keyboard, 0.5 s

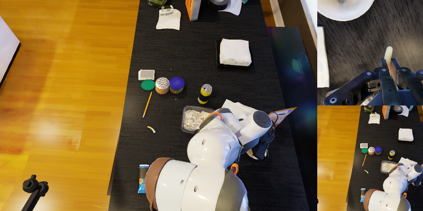R 357 1024 298, -1 100 1, -50 0 -86, 10. Camera 1137, 0 89 45, 100 0 0

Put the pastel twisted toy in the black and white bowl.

> d63 r3 s4 e4 x10
